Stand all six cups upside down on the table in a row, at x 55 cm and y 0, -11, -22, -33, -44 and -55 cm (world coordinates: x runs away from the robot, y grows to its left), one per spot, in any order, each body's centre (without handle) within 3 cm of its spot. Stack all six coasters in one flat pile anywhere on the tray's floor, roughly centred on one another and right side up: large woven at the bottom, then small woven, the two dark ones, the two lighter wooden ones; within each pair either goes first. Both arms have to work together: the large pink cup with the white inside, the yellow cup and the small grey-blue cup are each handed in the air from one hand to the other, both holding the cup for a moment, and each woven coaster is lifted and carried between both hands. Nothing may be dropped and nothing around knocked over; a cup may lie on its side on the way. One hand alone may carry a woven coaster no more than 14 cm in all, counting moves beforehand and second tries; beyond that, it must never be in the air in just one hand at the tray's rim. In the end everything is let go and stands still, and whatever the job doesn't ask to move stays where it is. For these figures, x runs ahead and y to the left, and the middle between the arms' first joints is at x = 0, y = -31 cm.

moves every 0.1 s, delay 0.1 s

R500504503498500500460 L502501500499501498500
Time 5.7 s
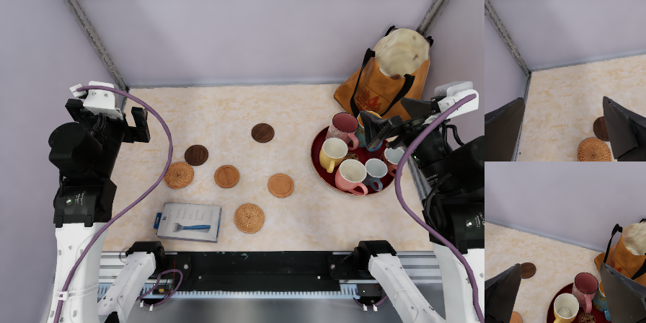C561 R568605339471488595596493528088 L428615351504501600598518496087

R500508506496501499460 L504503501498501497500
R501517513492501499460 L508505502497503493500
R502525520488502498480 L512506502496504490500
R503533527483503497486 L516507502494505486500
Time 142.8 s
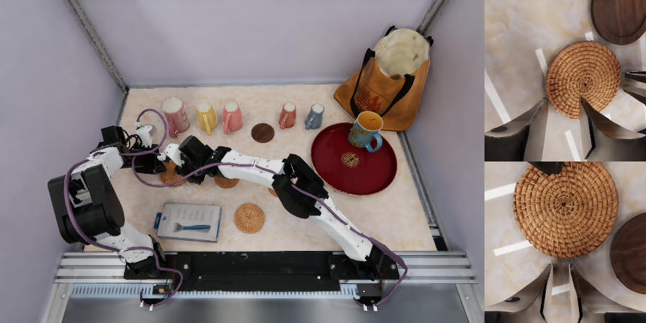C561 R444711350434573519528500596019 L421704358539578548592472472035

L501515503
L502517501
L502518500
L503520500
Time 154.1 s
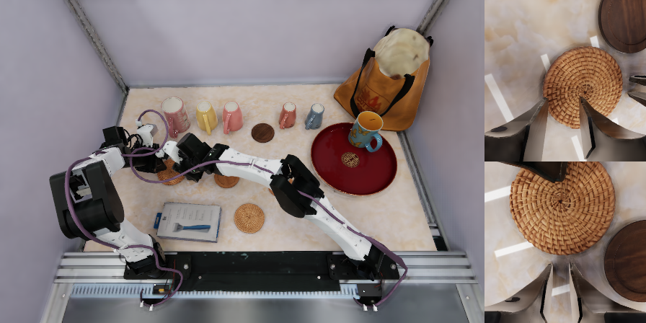C561 R443711352434573520529500596019 L421707361538577551592475469035

L502514497497496502500
L501514498497496502500
R498499501 L499516497497496502500
R496498502 L498516498498496502500
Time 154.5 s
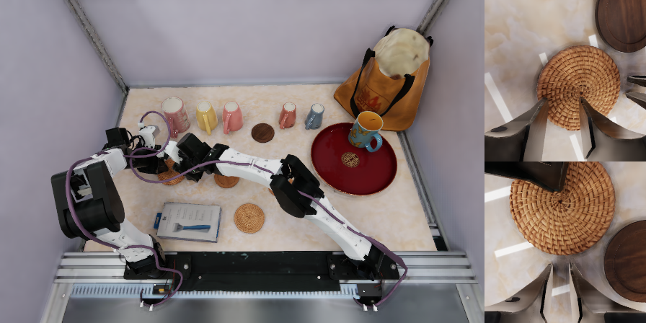C561 R442711352434573520529500596019 L422708360539577550592474470035

R495498502 L498515498497496502500
R494498502 L498515497497496502500
R492498503 L498513498497496502500
R491498504 L498514498497496501500
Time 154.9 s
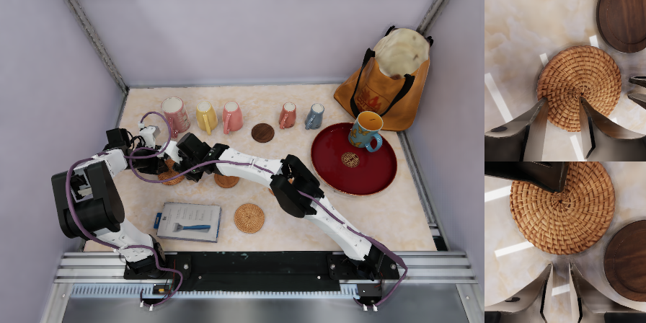C561 R442711352434573520529500596019 L422708360538577551592475470035

R492500503 L499514497497496501500
R495503501 L499513497497497501500
R496503500 L499511496496498501500
R495502500 L499511494496498501500
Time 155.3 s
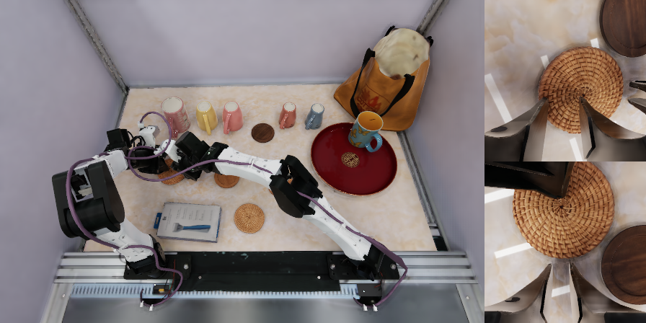C561 R441710353434572520529500596019 L422709361537577553593475471035

R495502501 L499511493495499501500
R496502500 L499511493495499501500
R498501499 L499511493495499501500
L499511493495499501500
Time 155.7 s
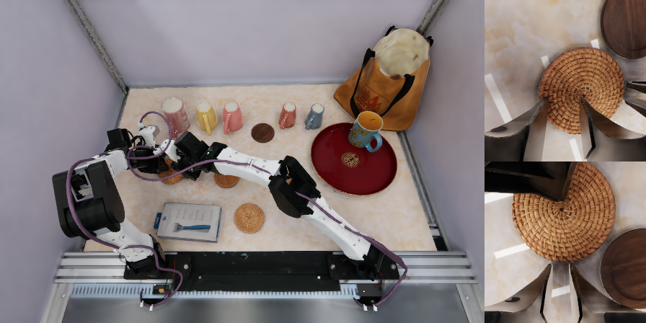C561 R441711354434572520529500596019 L422709362536577553593475472035

R498498499 L499511493495499501500
R498498500 L499511493495499501500
L500511492495500501500
L500511492495500501500
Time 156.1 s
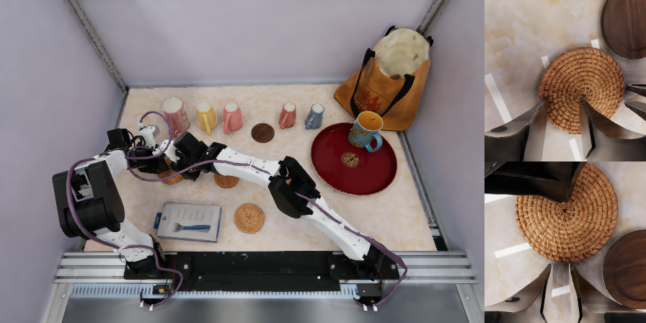C561 R440711353434572520529500596019 L422709362536577553593476472035

R501502501 L499511492495500501500
R501501501 L500511492495499501500
L499511492495499501500
L499511492495499501500
L499511492495500501500
L499511492495500501500
L499511492495500501500
L500511492495499500500
R505501503 L500506494495499500500
R510501505 L500502495495500500500
R513501503 L500497497495500501500
R514498502 L500493498495500501500
R516498499 L499493499493500501500
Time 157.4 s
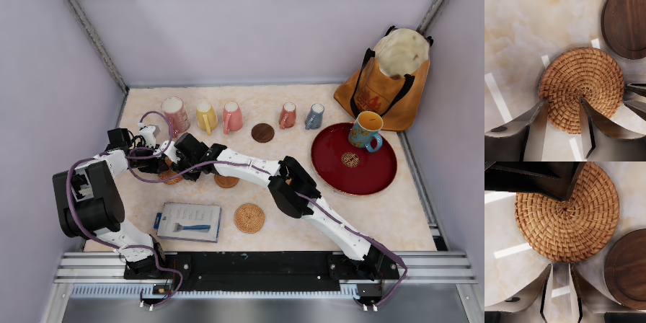C561 R440711353433572520529500596019 L422709362536577552593476472035

R520498498 L497493501492501501500
R520499498499499497500 L496493504491502502500
R519499499499499497500 L495494503490503502500
R516498500499499497500 L496495501489503503500
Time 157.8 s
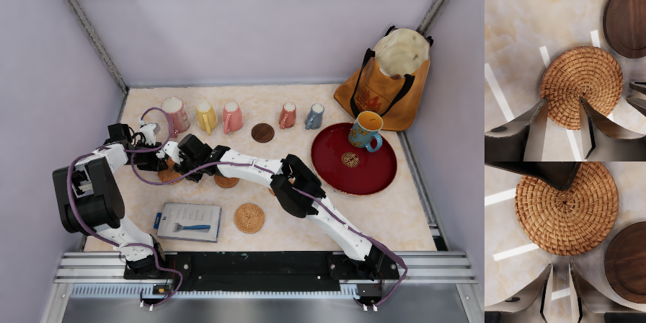C561 R442711352432571521529500596019 L421708362535581546593474474035

R515498500499499497500 L495496499489504503500
R514499500499499497500 L495496499489505503500
R514499500499499497500 L495496498488505503500
R514499500499499497500 L495495499489505503500
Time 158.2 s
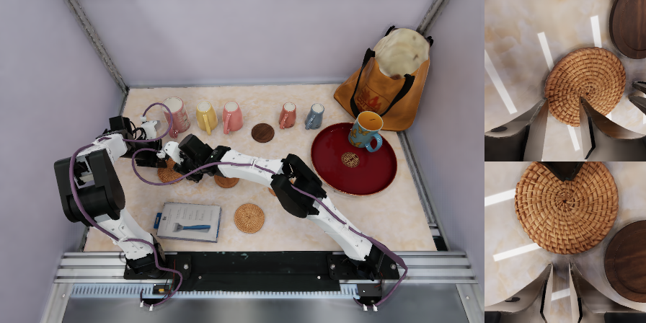C561 R443711352432570521529499596019 L420708363534586537593474476035

R513499500499499497500 L496495498489505503500
R509498500 L497497497492505503500
R504498499 L497499496493504502500
R501498498 L498502496495504501500
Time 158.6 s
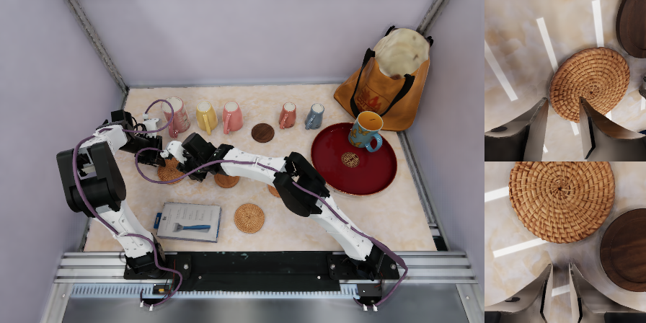C561 R446711353434572520529500596019 L419708364533590529593473476035

R499498498 L498503498497503501500
R499498498 L498502500499503501500
R498498499 L498501501
R498498499 L498502502
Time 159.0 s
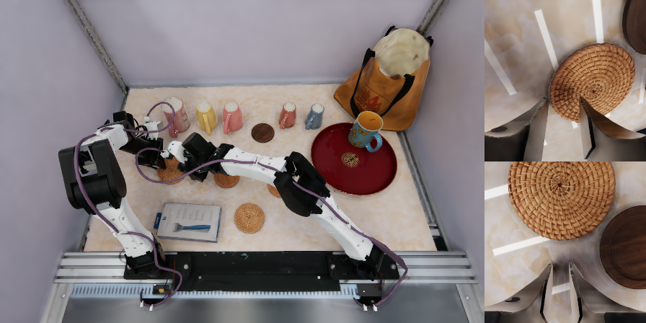C561 R447711352434573520528500596019 L419710363533591525593473476035

R498498499 L498503502
R498498499 L499504502
R498498500 L499504501
R499500500 L502502501
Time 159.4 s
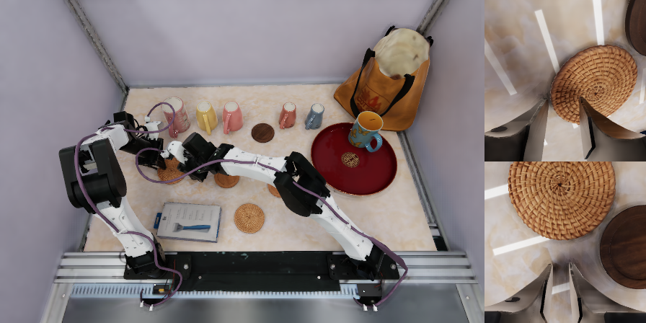C561 R447711352434573520528500596019 L419711363533591525593473476035

R499501501 L505500502
R499503500 L507500501
R498504500 L510501500
R498504500 L512501500
R498504500 L514500499
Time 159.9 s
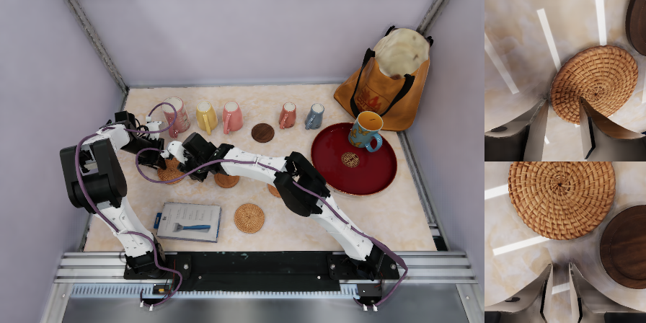C561 R447711352434573520528499596019 L419711363532592525593475475035

R499504501 L515500497
R499504501 L515500495
R499504501 L516500494500501497500
R498504500 L516500493499501496500
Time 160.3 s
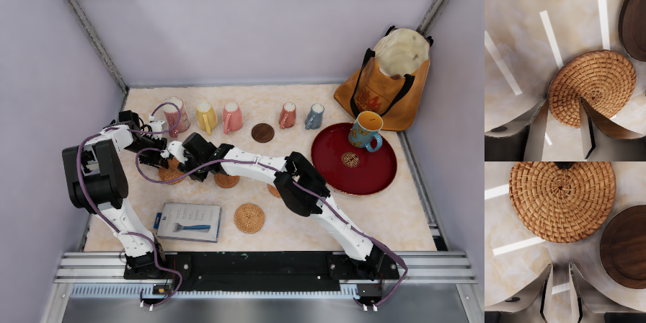C561 R447711352434573520528499596019 L421711364530592526594477474035

R498504500 L517500492498501495500
R498504500 L518500491497501494500
R499504501 L516501491497501495500
R499504501 L514503491498501495500
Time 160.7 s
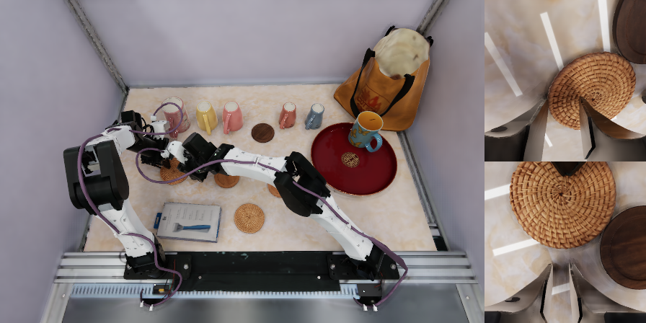C561 R447711352434573520528499596019 L423711364530592527594477474035

R499504500 L512503491498501495500
R499504500 L511503491497501495500
R500504500 L511503491497501495500
R500504501 L511503491497501495500
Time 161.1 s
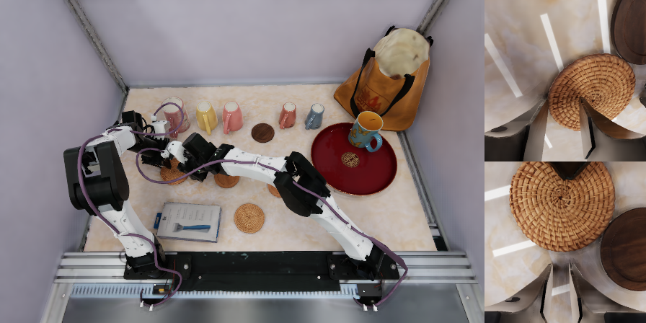C561 R446711352434572520528499596019 L423711364530591528594477474035

R500504501 L511503491497501495500
R500504500 L511503491497501495500
R500504500 L511503491497501495500
R500504500 L511503491497502495500
R500504500 L511503491497502495500
R500504500 L511503491497502495500
R500504500 L511503491497502495500
R500504500 L511503490497502495500
R500503500 L511503491497502495500
R500503500 L511503491497502495500
R501503500 L511503491497502495500
R501503500 L511503491497502495500
R500500501 L511503491497502495500
R499497501 L510503491497502495500
R497497502 L509503491497502496500
R496497502 L509503491497502496500
R495497502 L508503491497502496500
R496497501 L508503492497502497500
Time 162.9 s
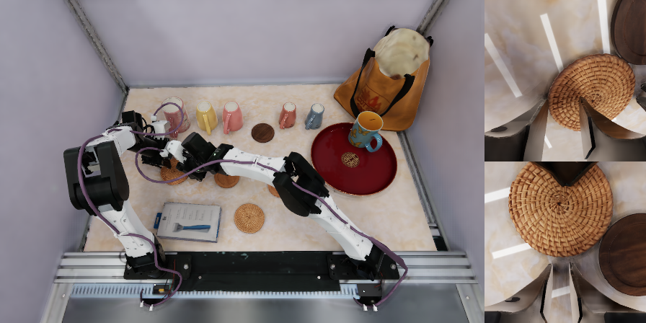C561 R445711353433571520528499596019 L423711364530591528594477474035

R496497502 L507503492497502497500
R496497501 L506503492497501497500
R497497501 L506503492497501498500
R497497500 L505503492497501498500
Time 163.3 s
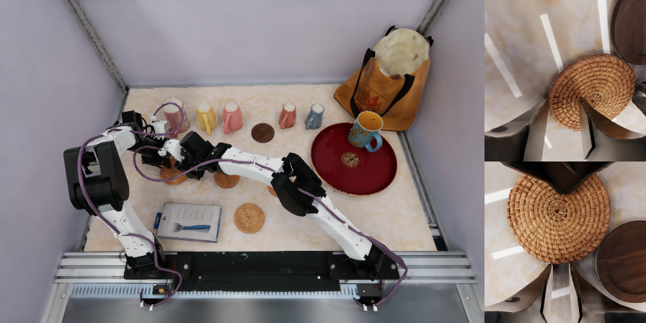C561 R443711354433571520528499596019 L423711364530591528594477474035

R495497501 L505503492498502498500
R493497501 L504504493498502499500
R493497501 L504502493496502491500
R492496501 L504501492493502484500
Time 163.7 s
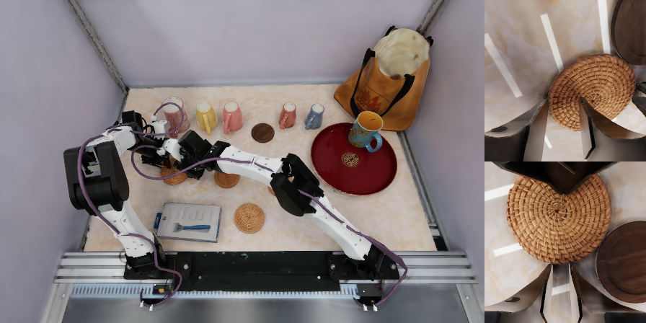C561 R443711354434573519528500596019 L423711364530591528594477474035

R492496501 L504499492491502477500
R492496501 L506498492490503472500
R493496500 L508497490490504471500
R495496499 L509497489490504471500
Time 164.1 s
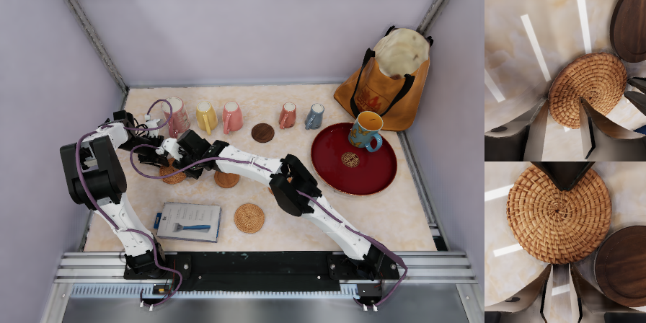C561 R442711355434573519528500596019 L422710365541587525590464477035

R495496499 L509496489490505471500
R494496499 L510496489491505471500
R494496499 L510496489491505473500
R494496499 L510496489493504476500
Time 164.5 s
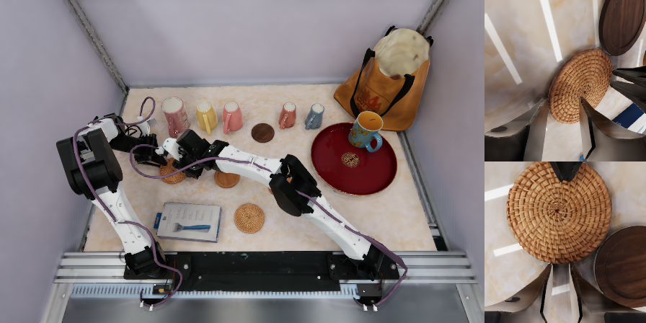C561 R442711355434573519528500596019 L421709365561577519579442480035

R495496498 L508497490493504478500
R495496498 L508496490494504479500
R496496498 L510494489494502479500
R498497497 L512491488496500479500
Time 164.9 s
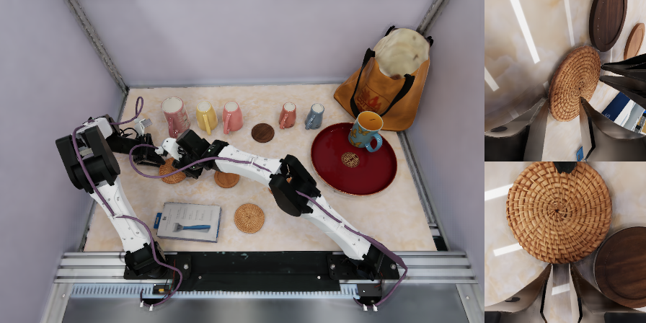C561 R442711355434573519528500596019 L420709365575565516567428483035

R500497497 L515488487497499480500
R502498497 L517485487496498480500
R504499497 L515481489499494482500
R506499496 L514477491501491484500
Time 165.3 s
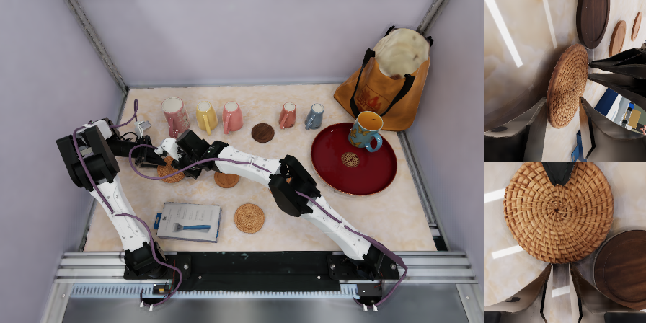C561 R441711356433572521528499596019 L422708364583553515555418484035

R507499495 L511474493503488486500
R508499494 L506471499506489490500
R508499494498500497500 L504469504509489493500
R509500494498500497500 L503468507509489493500
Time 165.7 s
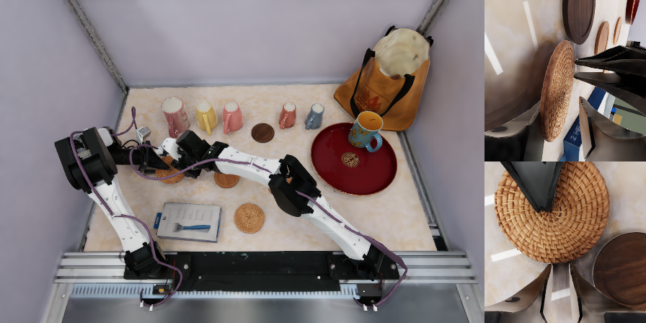C561 R440711356432570521529499596019 L426707359587545520547412490035

R509500494498500497500 L504469506508489493500
R509500494498500497500 L503470506507489493500
R509500494498500497500 L502472506507491493500
R509500494498500497500 L501475506506493494500
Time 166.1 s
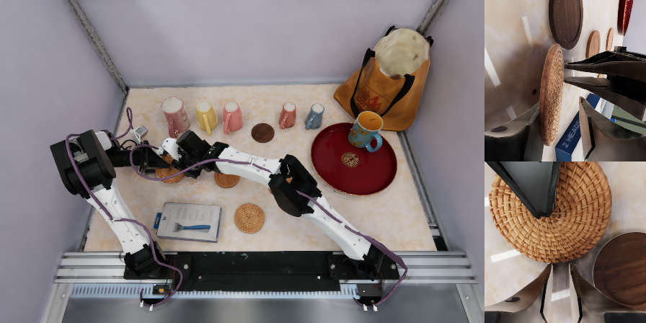C561 R440711356432570521529499596019 L427704359586541529546412490035

R509500494498500497500 L499478507505495495500
R509500494498500496500 L500480505504496495500
R509500494498500496500 L500479503504497495500
R509500494497500496500 L500479502504497495500
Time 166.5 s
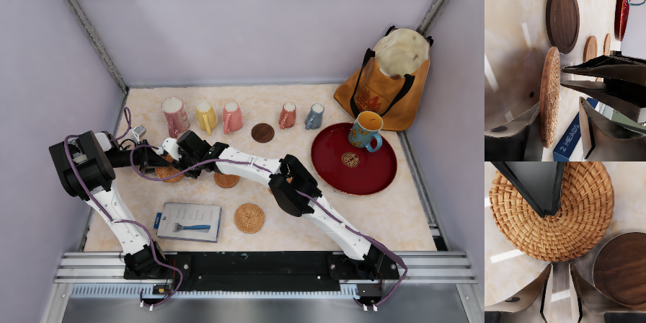C561 R440711356432570522529498596019 L427703360586540532545411490035

R509500494497500496500 L500481502503498496500
R509500494497500496500 L501486500502498497500
R509500494498500496500 L502493499
R508500495498500497500 L502498498
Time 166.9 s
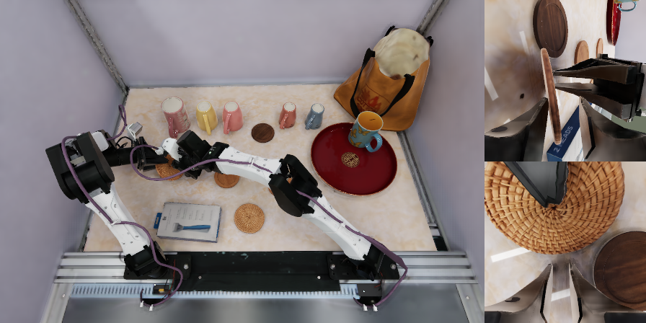C561 R441711355432571521529499596019 L427698361586536536543410487035

R505500496
R502499498 L500502499
R502499499 L500502499
L499502500
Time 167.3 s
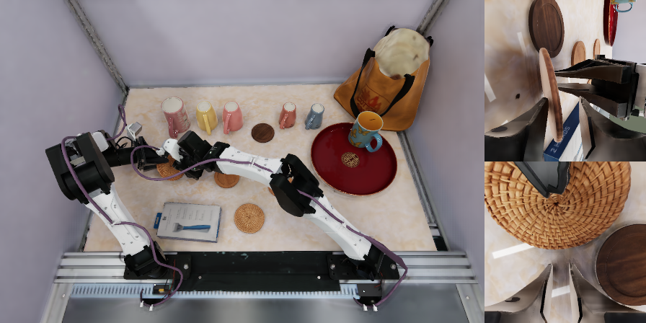C561 R442711355434572520529499596019 L428697361587535536542410488035

L499502500
L499502500
L500502500
L499502500
L500502500
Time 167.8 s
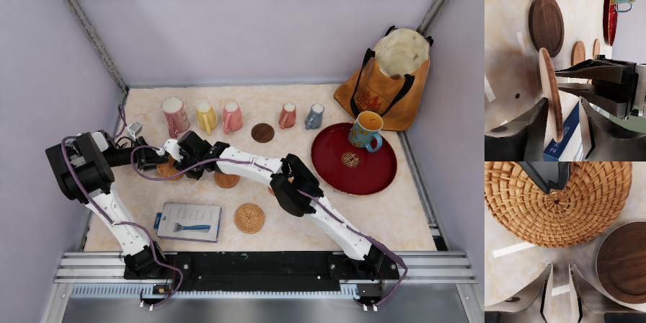C561 R443711354434573520529500596019 L428697361587535536542410488035

L499502500
L500502500
L499502500
L500502500
L500502500
L500502500
L499502500
R498498499 L497504498500501503495
R496498498 L495506496501501505495
R495498498 L494507496502501507491
R493498499 L493507497503501509494
R492498499 L494506500504501510491
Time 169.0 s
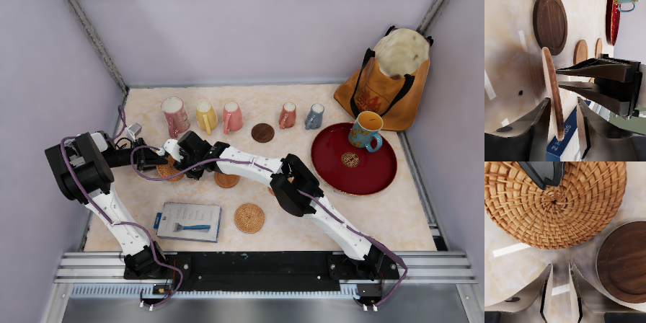C561 R443711354434573520529499596019 L427699360586537536543410490027

R490498501 L493504502505501511494
R486497504 L492503503505501509484
R483497507502500504500 L492504504504500507487
R482497508502500505500 L494504503503500505491
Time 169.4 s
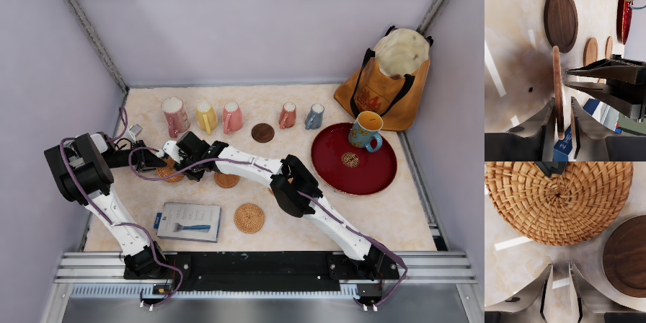C561 R444711352437576518528501596019 L425701360584542536549413488012

R483497508503500506500 L495502503503500504492
R484497508503500506500 L497501502502500503493
R484497508503500506500 L498501501502501503495
R484497507503500506500 L498500501501500502495
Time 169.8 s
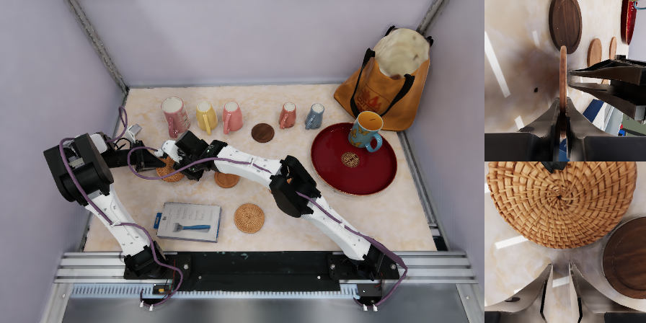C561 R444712353438577518528501596019 L425701360583543536550415487006

R484497507503500506500 L498500501501500502495
R486497507503500506500 L498500501
R487497506503500506500
R488497506503500505500
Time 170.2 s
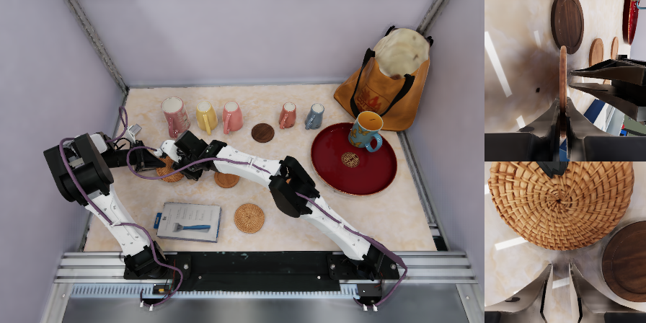C561 R443711353438576518528501596019 L424702361582544536551415486006

R490498505502500504500
R493498503501500503500
R497498501
hold
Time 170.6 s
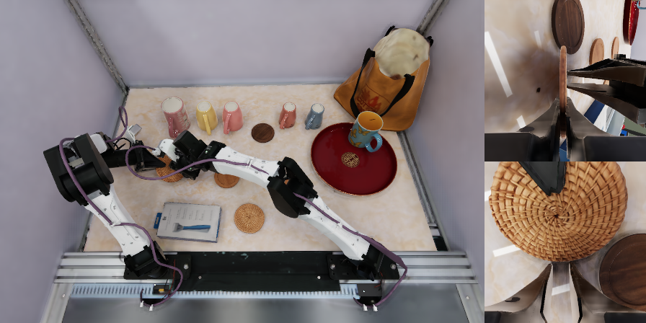C561 R440711354435573520528500596019 L424702361582544537551415486006

hold
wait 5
R501497500 L502498498
R501495499 L503497497
R498497499 L504495497
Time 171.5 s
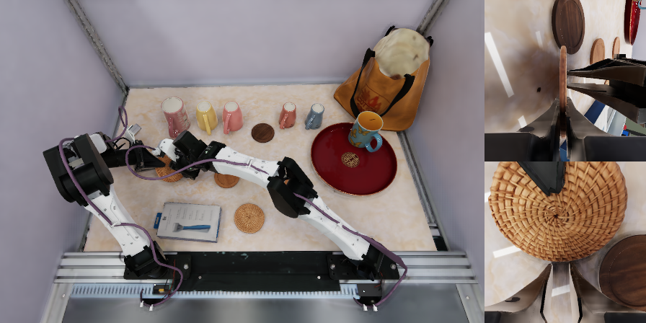C561 R439711355434573520528500596019 L424702360582544537552416486006

R494499498 L505493498
R494498499 L505491498
R494498499 L506490498
R498498499 L511487497498500497495
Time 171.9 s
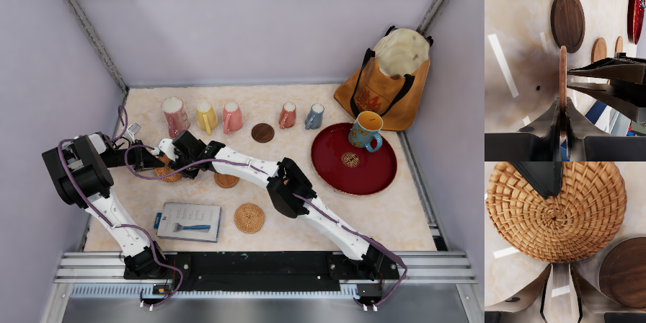C561 R439711355434572520528500596019 L424701360580546538555418484006

R502498499 L516484496498500496495
R509490499 L524477496497500495495
R515482500 L531469496497500494495
R527469500 L544458497496500492495
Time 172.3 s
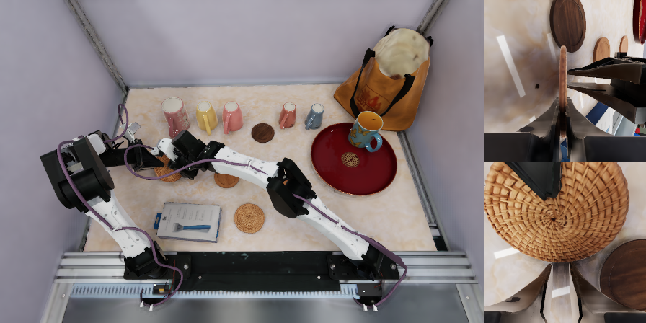C561 R439711354434573519528500596019 L424698360578549539558421482006

R534455503 L552453497496500491495
R539450505502500502500 L557458498495500490495
R538445507504500505500 L556465499495500490495
R536448507505499506500 L554473499494500489495
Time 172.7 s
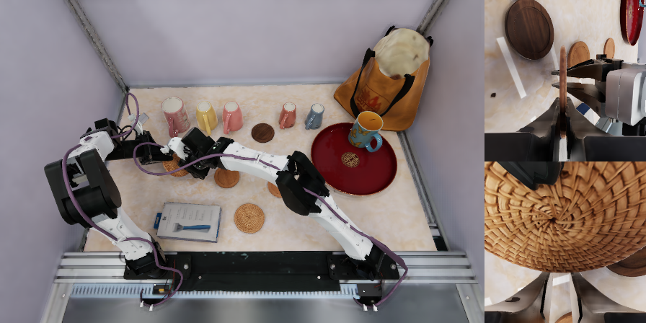C561 R451708353439577518531503595019 L436687359578549539559422480006

R535457507506498507500 L553482500494500490495
R534463509507497508500 L554488501494499492495
R534468510507497508500 L554491501495500493495
R533469511507497508500 L554492503496500494495
